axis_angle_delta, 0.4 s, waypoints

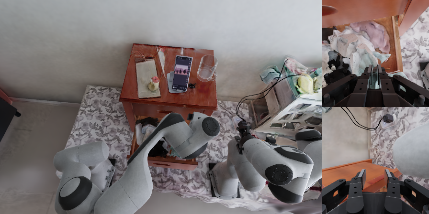R 114 -348 338, 66 -4 -75, -74 4 -67, 35. L 121 -116 253, 22 10 -97, -18 -97 -14, 9. Camera -192 24 1133, 48 0 -88, 4 -100 2

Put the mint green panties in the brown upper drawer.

right position: 0.0 0.1 0.0; rotation: -0.36 -0.68 -0.64 0.1; gripper: 3.5
left position: -1.6 0.1 -0.6; rotation: 0.51 -0.68 0.52 0.6; gripper: 0.0
